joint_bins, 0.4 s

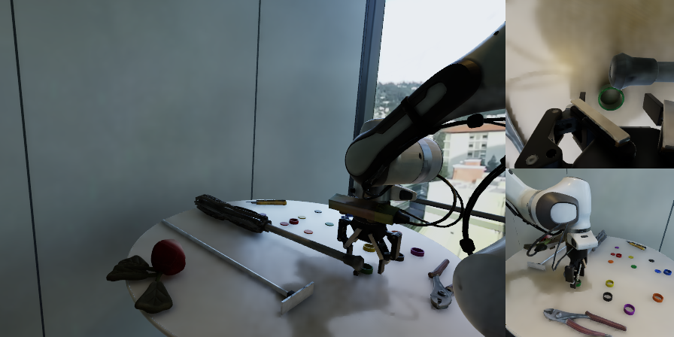R joints -24 -31 -4 -163 -4 132 61, 302 -159 15, 0 0 -100, 100 5 0, 76. Camera 18 470 347, 74 -66 -16, -66 -75 4

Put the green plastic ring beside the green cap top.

128 128 129 127 128 129 128 62
